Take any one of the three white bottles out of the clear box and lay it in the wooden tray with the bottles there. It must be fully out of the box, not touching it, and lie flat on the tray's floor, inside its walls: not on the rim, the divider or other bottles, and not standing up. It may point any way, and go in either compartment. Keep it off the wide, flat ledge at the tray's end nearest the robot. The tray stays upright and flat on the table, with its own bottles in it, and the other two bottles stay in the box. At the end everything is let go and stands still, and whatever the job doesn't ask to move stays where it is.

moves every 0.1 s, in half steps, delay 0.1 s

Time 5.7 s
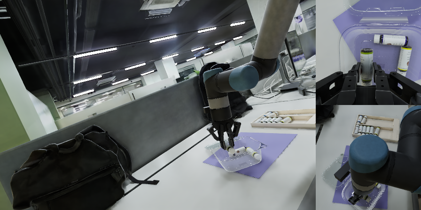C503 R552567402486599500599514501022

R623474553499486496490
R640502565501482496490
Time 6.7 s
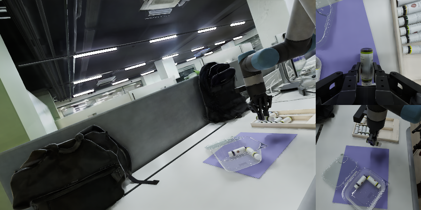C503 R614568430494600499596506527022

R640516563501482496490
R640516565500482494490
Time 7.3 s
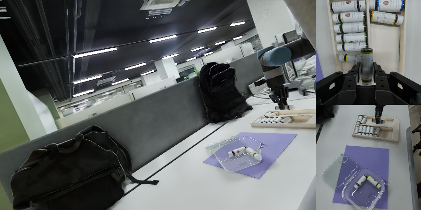C503 R650571447499600500591501542022

R556510525500492498490
R525508510
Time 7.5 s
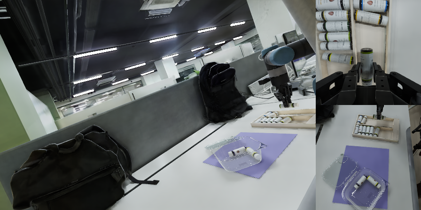C503 R656572450500600500590500544022

R511506503
R502504500
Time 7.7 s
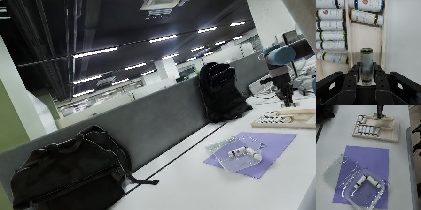C503 R657572450500600500589500545022

hold
hold
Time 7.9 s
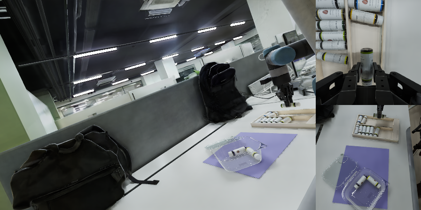C503 R657572450500600500589500545022

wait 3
R500514500
R500526500
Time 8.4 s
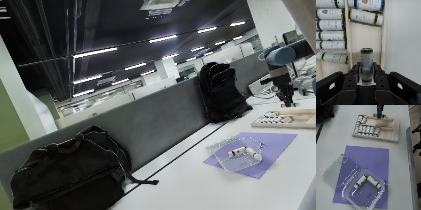C503 R657573450500600500589500545022

R498546499
R497556497
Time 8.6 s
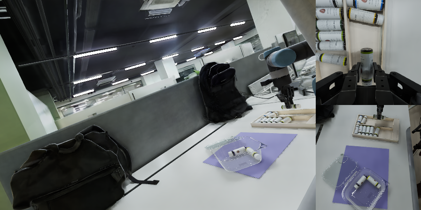C503 R657576450500600500589500545022

R497552497
R497536497
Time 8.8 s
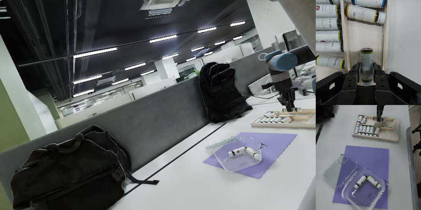C503 R657581450500600500589500545022

R497524497
R497522497
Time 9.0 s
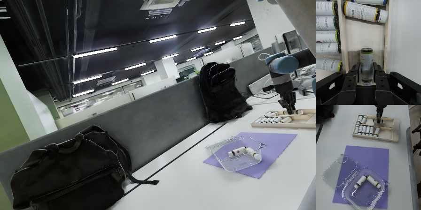C503 R657583450500600500589500545022

R497516497
R497508497
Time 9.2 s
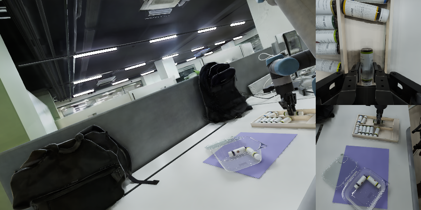C503 R657585450500600500589500545022

R497502497
R498502499
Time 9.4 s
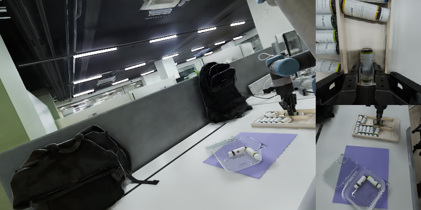C503 R657585450500600500589500545022

R498502499
hold
R498500499500500500516
R498500499500500500516
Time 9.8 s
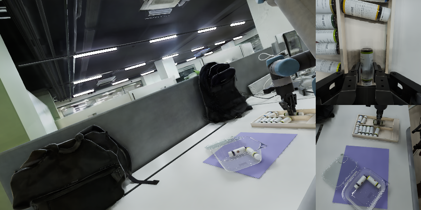C503 R657585450500600500589500545022

R498498500500500500516
R500498502500500500510
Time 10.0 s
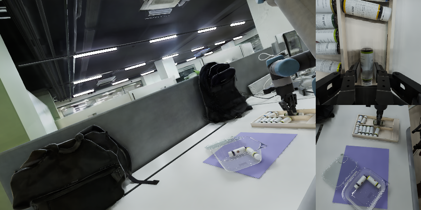C503 R657585450500600500589500545037

R500484502
R500472500
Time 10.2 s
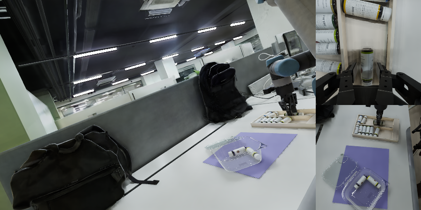C503 R657585450500600500589501545038

R500438502
R500412502
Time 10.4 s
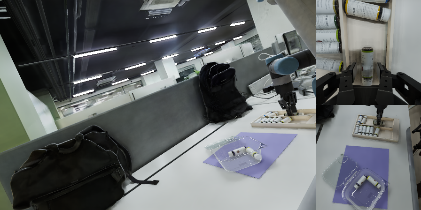C503 R657582449500600499589501545038

R501392504
R501392504
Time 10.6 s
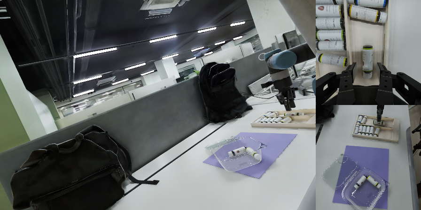C503 R657572449499600499589501545038

R501418504
R501442504
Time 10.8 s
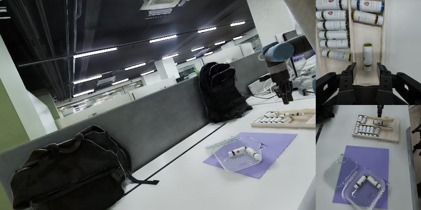C503 R657564449500600499589501545038

R500472502
R501482504
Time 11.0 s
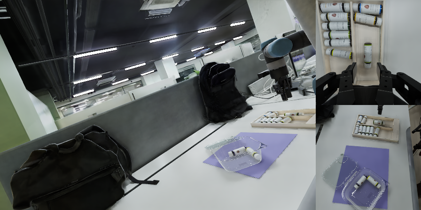C503 R657561449500600499589501545038

R500492502
R500494502
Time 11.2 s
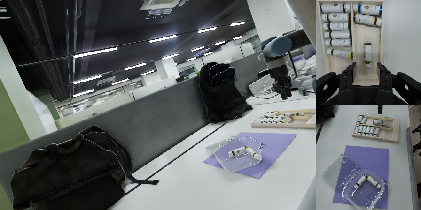C503 R657561450500600499589501545038

R500494502
R500494502
R500496502
hold
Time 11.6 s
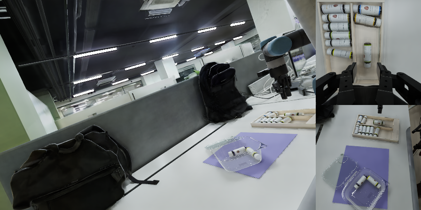C503 R657561450500600500589500545038

hold
hold
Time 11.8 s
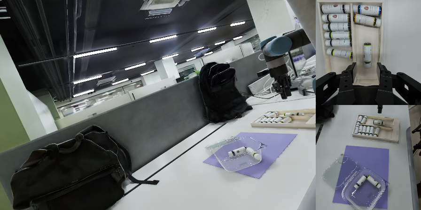C503 R657560450500600500589500545038

hold
hold
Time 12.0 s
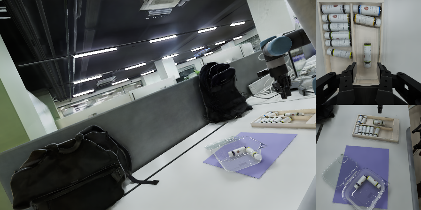C503 R657560450500600500589500545038

hold
hold
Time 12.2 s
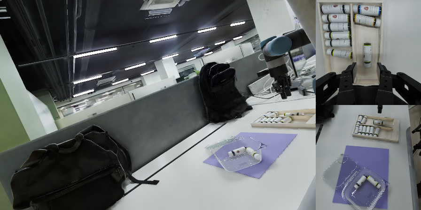C503 R657560450500600500589500545038

hold
hold
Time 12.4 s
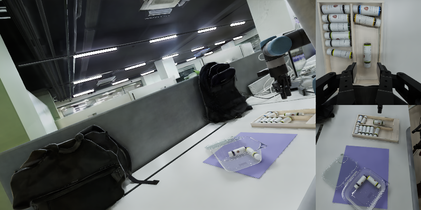C503 R657560450500600500589500545038

hold
hold
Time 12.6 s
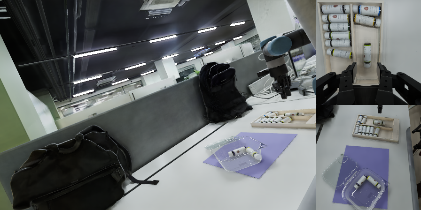C503 R657560450500600500589500545038

hold
hold
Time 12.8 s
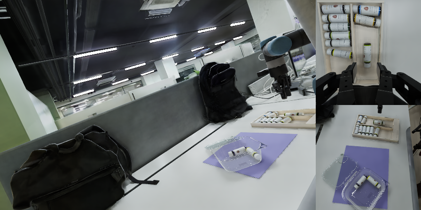C503 R657560450500600500589500545038

done
